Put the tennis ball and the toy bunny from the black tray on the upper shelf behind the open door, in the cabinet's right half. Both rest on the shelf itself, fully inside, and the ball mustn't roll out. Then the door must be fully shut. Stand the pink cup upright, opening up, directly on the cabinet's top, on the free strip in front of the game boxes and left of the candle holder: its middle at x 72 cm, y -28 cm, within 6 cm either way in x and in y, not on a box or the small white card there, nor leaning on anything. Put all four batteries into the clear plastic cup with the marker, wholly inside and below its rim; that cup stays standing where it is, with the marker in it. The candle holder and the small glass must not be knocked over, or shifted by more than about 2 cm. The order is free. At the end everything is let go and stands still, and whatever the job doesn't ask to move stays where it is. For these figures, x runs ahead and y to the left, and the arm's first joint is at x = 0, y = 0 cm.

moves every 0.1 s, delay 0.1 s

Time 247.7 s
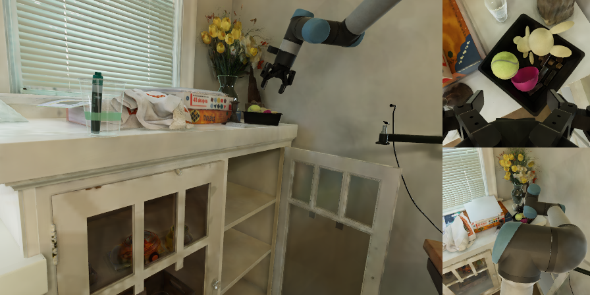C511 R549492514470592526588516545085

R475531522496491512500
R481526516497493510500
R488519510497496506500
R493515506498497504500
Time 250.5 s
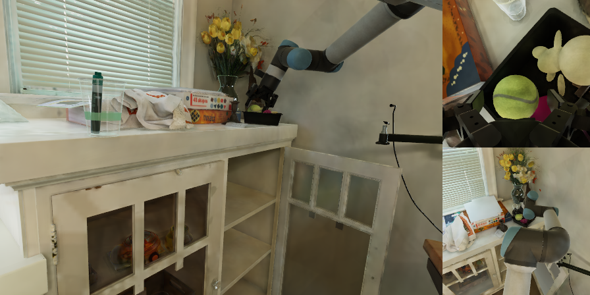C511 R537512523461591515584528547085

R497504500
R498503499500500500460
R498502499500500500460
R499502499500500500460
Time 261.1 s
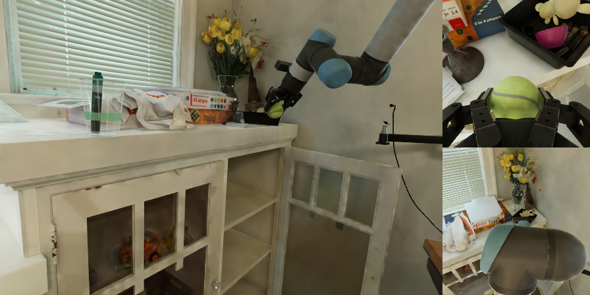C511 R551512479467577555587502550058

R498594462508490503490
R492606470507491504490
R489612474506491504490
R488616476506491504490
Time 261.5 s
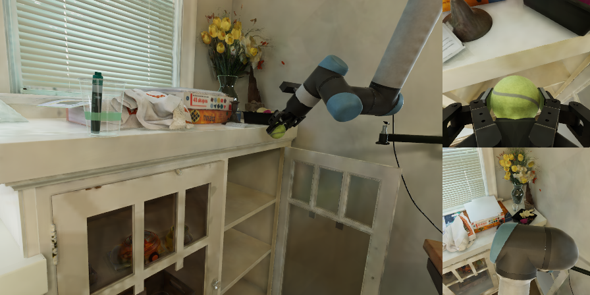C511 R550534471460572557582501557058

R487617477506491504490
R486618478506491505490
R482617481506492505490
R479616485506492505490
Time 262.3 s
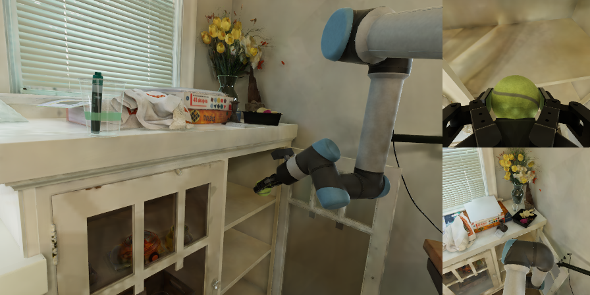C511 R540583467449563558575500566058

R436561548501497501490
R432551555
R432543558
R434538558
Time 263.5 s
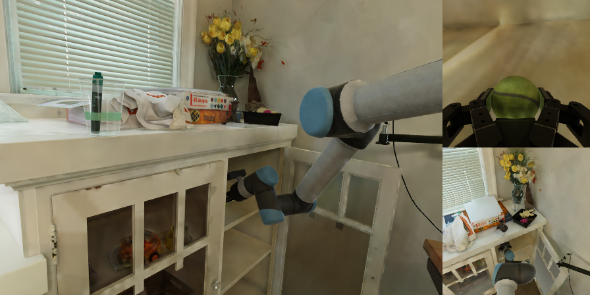C511 R505610499446561557573500569058

R498511499
R500509497
R500508497499500500527
R501507496499500500527
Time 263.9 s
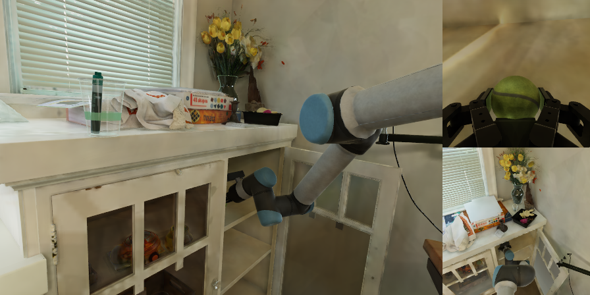C511 R504611499446561557573500569058

R501505497500500500527
R501503498500500500527
R500501499500500500527
R500499500500500500512
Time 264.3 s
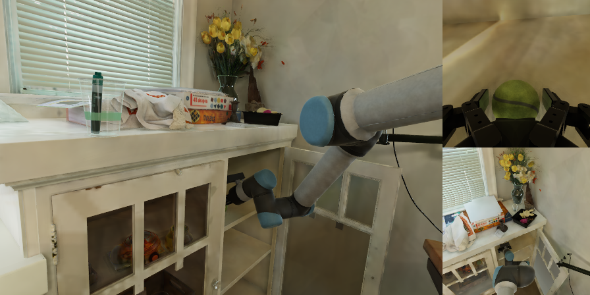C511 R504613499446562557573500569085

R500498501
R500498501
R500498501
R500498501
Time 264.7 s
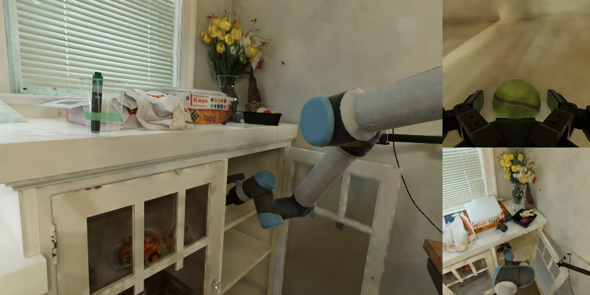C511 R504614498446562557573500569085

R500497501
R499497501
R499497502
R499497502
R499498502
R499498501
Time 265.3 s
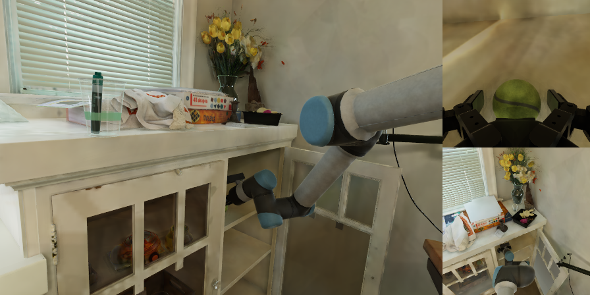C511 R504613498446562557573500569085

R500498501
hold
hold
hold
hold
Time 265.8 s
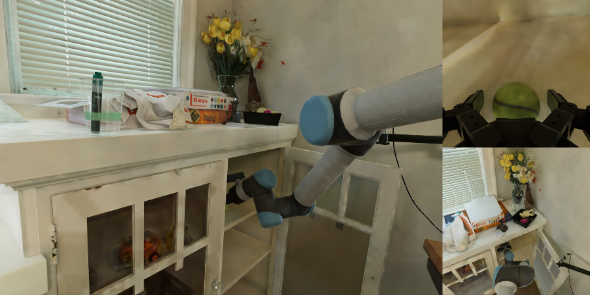C511 R504612499446562557573500569085

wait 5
R504494496
R509488491
R519474481
R528462472
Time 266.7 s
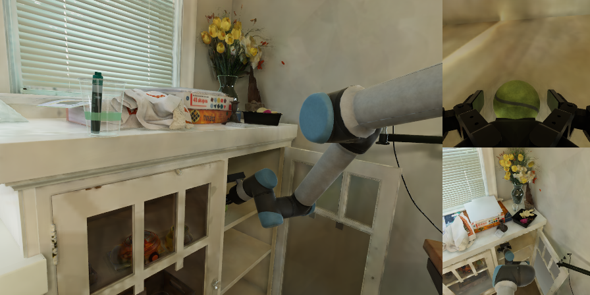C511 R505611497446562557573500569085

R541454459
R551450449
R562452440
R569455433
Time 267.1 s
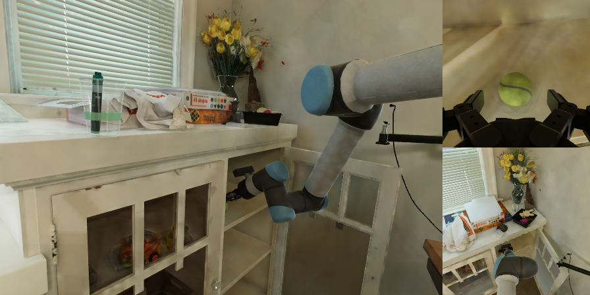C511 R515601487446562557573500569085

R574453431
R576451431500500499500
R571438440500499496492
R566427449500498494492
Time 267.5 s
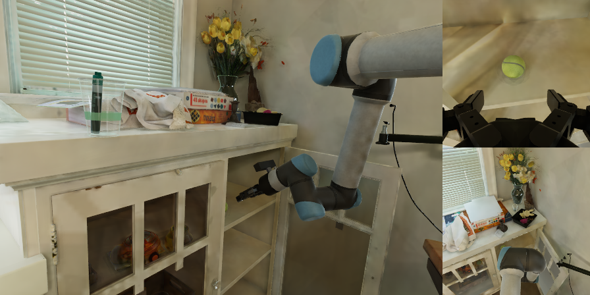C511 R533590471446562557573500569085

R554413466500497491492
R544402481500496489490
R533395495500495487500
R526392505500495486500
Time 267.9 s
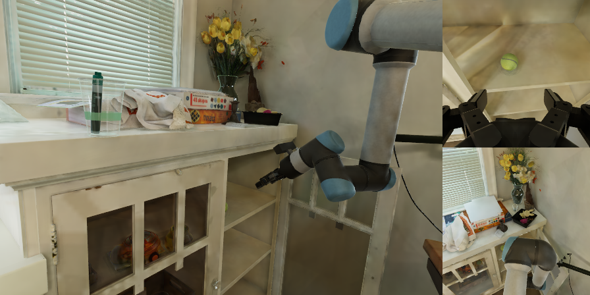C511 R545568464450566556571494570077

R522390511500494485500
R519389514499494484500
R518389515499494484500
R517389516499495484500
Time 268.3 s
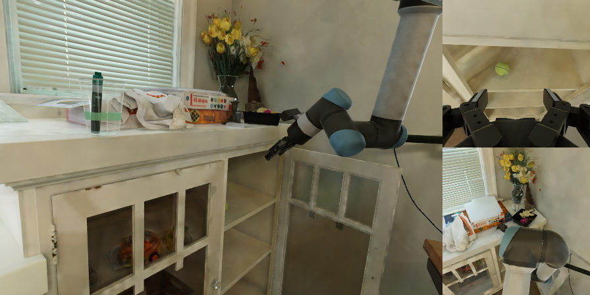C511 R550542467456572553566486574075

R517389516499495484500
R517388516500495484500
R516392526501490480500
R514395536502485477500
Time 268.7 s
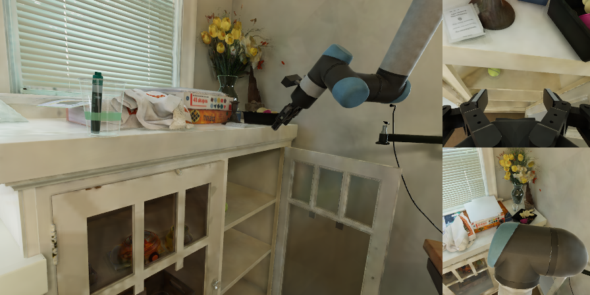C511 R554515471464578551560478577075

R508414555504476471500
R503431571506468467500
R498454583508461464500
R493473592509457462500
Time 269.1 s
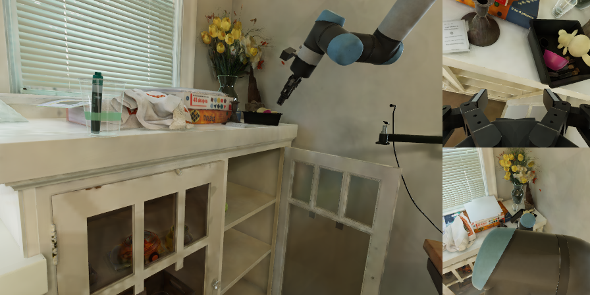C511 R556495485473584548536463585075

R491488596509454461500
R489498598509453461500
R488504597509453462500
R488507596508454462500
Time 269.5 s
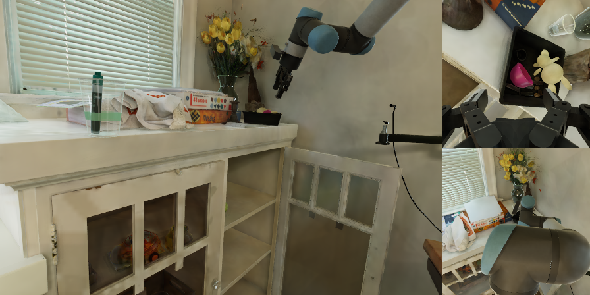C511 R554491508483587547489451587075

R489511587507458466500
R490514580507462468500
R492524560505471476500
R494533543503479482500
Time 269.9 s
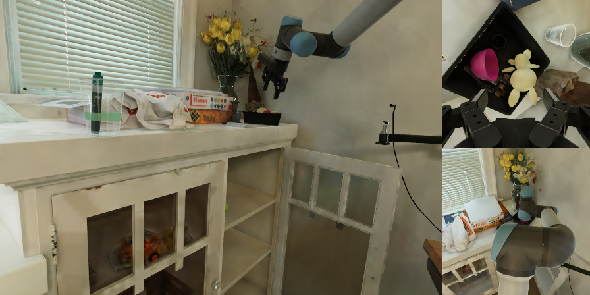C511 R552492529491587548448455572075

R496535526502487489500
R497534514500493494500
R498526507500496497500
R498519503
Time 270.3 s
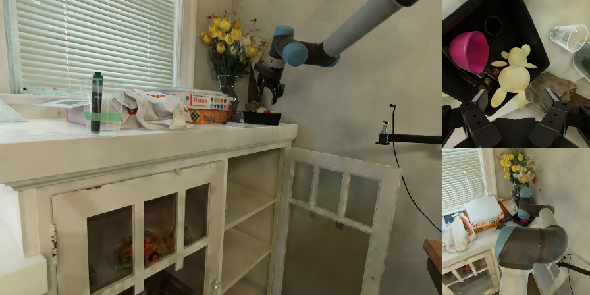C511 R551498535494587549437459566075

R498513501
R499509501
R499508500
R499507500
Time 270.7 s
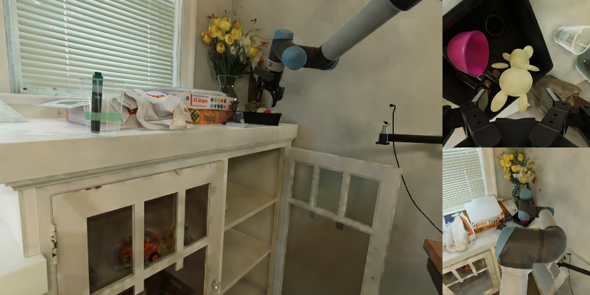C511 R551501536494587549436459565075

R499505500
R499502500
hold
hold
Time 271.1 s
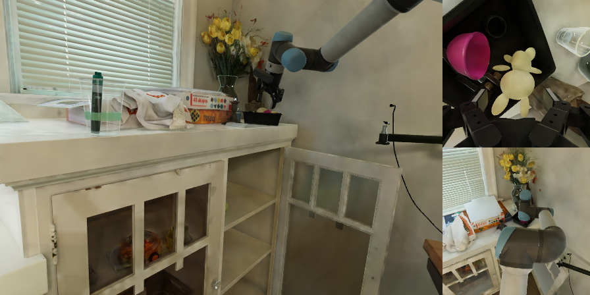C511 R551503536494587549436459565075

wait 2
R500505503501498501500
R500511506502496503500
R500520511502494504500
R500528514503493505500
R500530515502494504500
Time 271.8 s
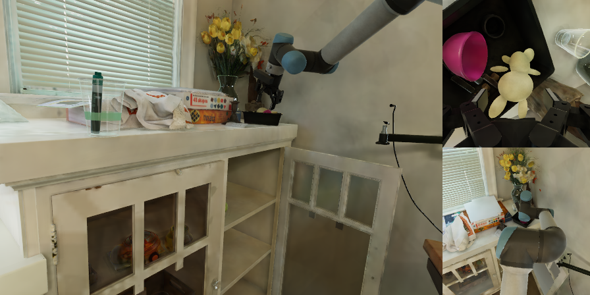C511 R550505538490586550434457562075

R499529516502496503500
R499524514501498502500
R499520512
R500514508
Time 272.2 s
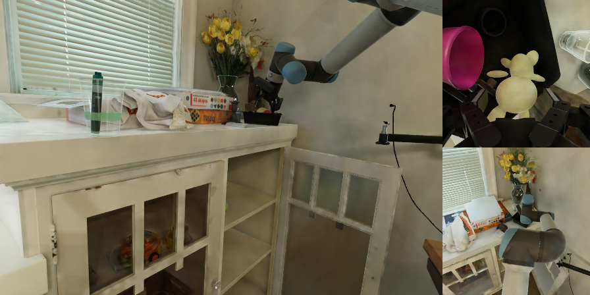C511 R550511541487585551433455559075

R501509506
R501505504
R502503502
R502502502500500500460
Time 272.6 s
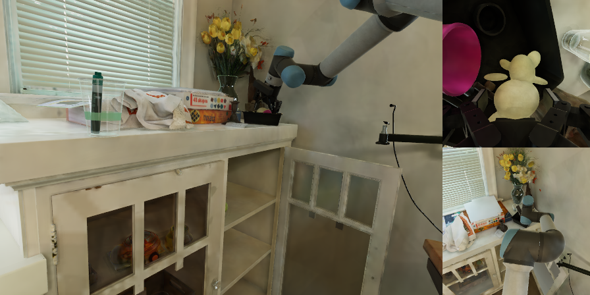C511 R549514542486585551433454559075

R502501501500500500460
R502501501500500500460
hold
R501500500500500500460
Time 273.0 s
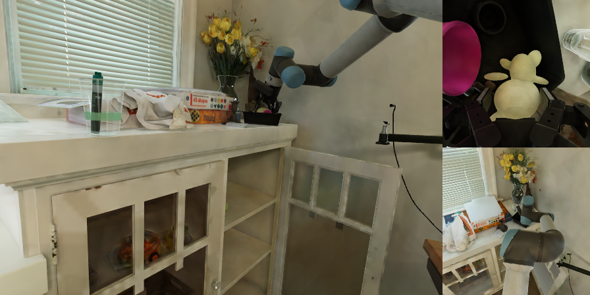C511 R550514542486585551433454559052

R500500500500500500460
R500500499500500500460
R500500499500500500460
R500500499500500500460
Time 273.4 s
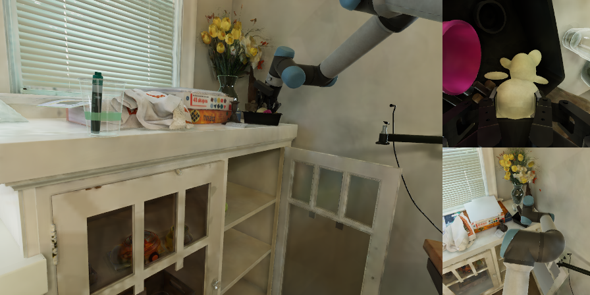C511 R550514542486585551433454559042

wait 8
R500491498
R501483497
R501463495
R502443494
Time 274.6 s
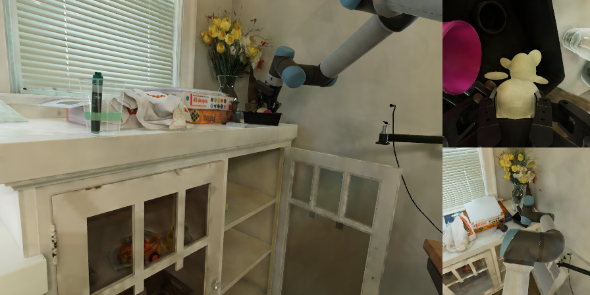C511 R550513542486585551433454559042

R503430487
R504422481501500501490
R508433459503501502490
R510447439504501503490
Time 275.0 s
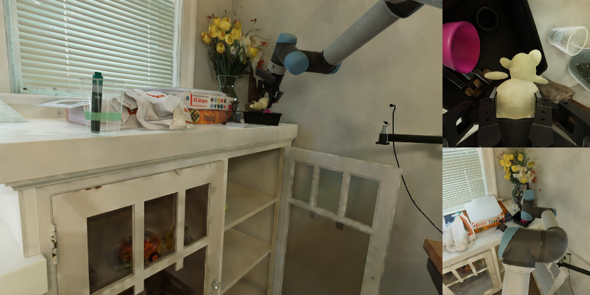C511 R551498539486585551433454559042

R513463419506502504490
R515475404507502505490
R516482395508502506490
R516486389508503506490
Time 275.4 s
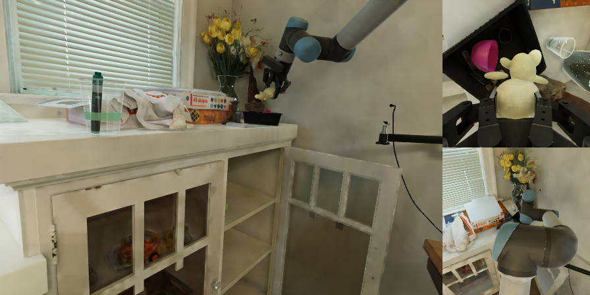C511 R554491520484582554436450558042

R516493387509502506490
R515498386509502506490
R512519395508502506490
R510538404507501506490
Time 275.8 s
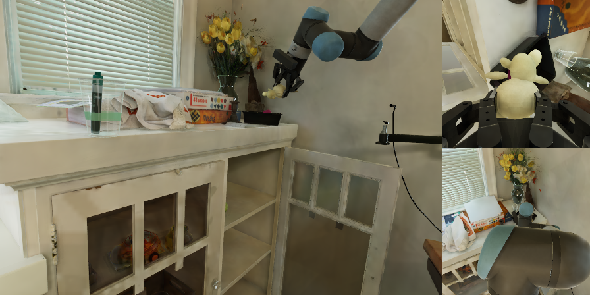C511 R558491493482578560439443556042

R504562426506500506490
R500580445505499505490
R496594463503498505490
R494603474502497504490
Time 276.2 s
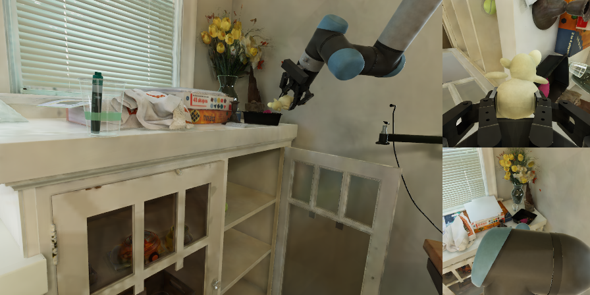C511 R560506476478574564442438553041

R493608481502497504490
R492611484501497503490
R492613486501497503490
R492613487501497503490
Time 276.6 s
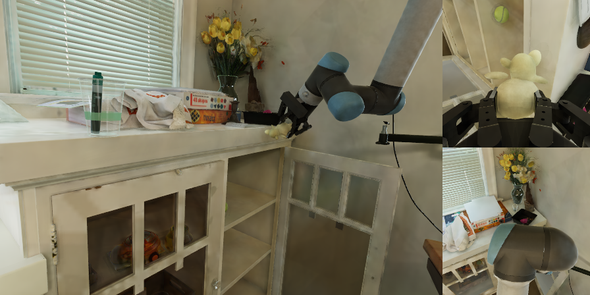C511 R558533472475573564443436551041

R492613488502496503490
R492613488502496503490
R490613492502496503490
R489613495502497503490
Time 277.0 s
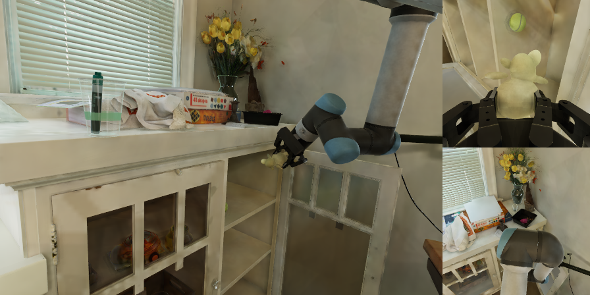C511 R556560470471571564443434549041

R483606511501497503490
R478600524501497503490
R471584544501498502490
R465569560
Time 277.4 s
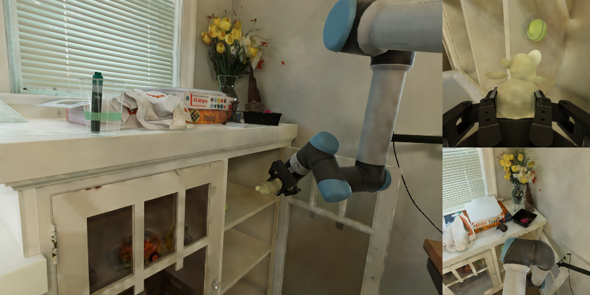C511 R553585473468570564443432547041

R461553573
R459541581
R458532586
R458526587
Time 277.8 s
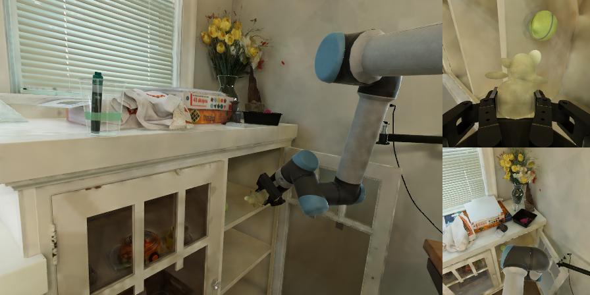C511 R544598491467570564443431546041

R461522582
R463520576
R469518563
R474518552
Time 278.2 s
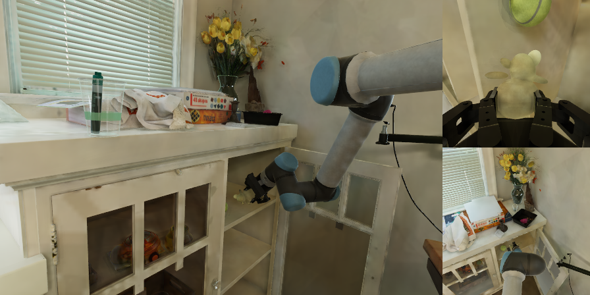C511 R536603508467570564443431546041

R480516538
R484515528
R488512520
R490511515
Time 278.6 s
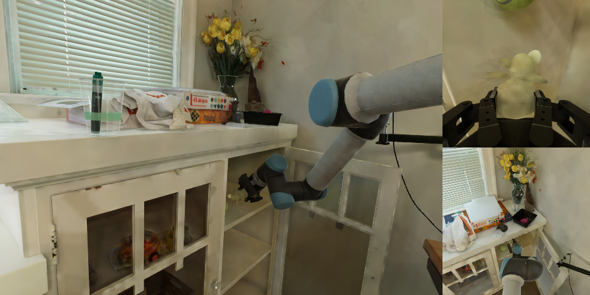C511 R531608520467570564443431546041

R492508510
R494505506
R496503503
R497501501
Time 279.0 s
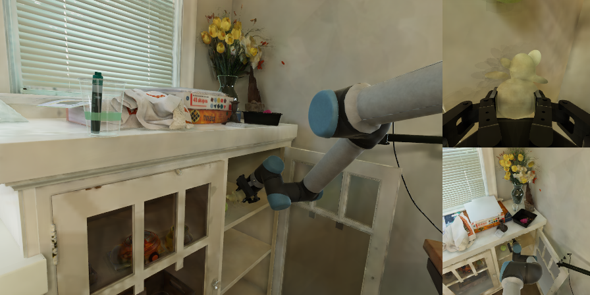C511 R530609522467570564443431546041

R498500501500500500534
R498500500500500500534
R498500500500500500534
R499500500500500500534
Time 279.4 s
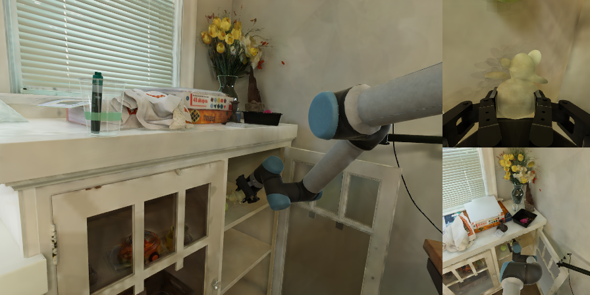C511 R529610522467570564443431546043

R499500500500500500532
R500500500500500500518
R500500500500500500505
hold
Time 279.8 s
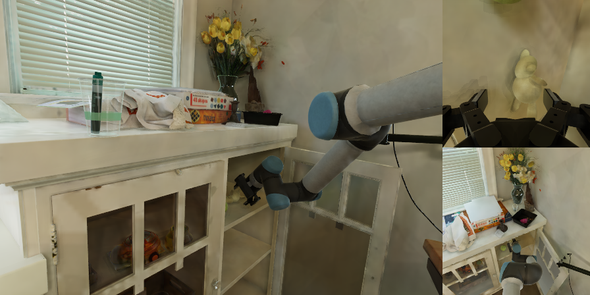C511 R529610522467570564443431546075

hold
hold
hold
hold
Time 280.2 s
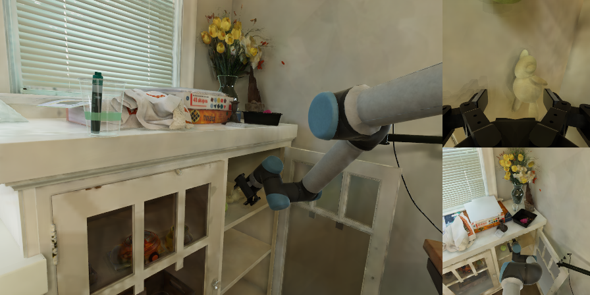C511 R529610522467570564443431546075

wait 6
R503493495500500500510
R506487489500500500510
R512470478500500500510
R517454470500500500510
R526446455
